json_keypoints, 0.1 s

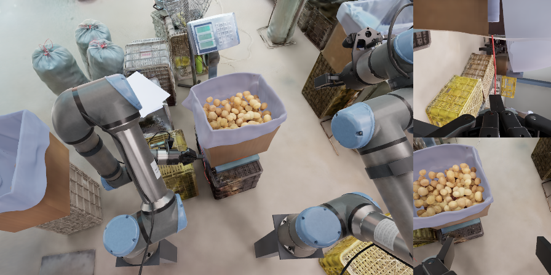R 370 -361 1202, 48 2 -88, 1 -100 -2, 88. L 386 62 704, 11 -94 -31, 12 -30 95, 1. Camera -110 25 1754, 50 0 -87, -4 -100 -3
{"right": {"points": [312.1, -363.6, 1306.8, 369.4, -307.5, 1202.7, 370.5, -415.1, 1200.8]}, "left": {"points": [372.5, 175.1, 742.1, 387.3, 58.9, 714.2, 384.8, 65.1, 694.5]}}

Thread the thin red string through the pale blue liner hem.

{"left": {"points": [372.6, 175.0, 741.8, 387.3, 58.9, 713.6, 384.8, 64.9, 694.7]}}
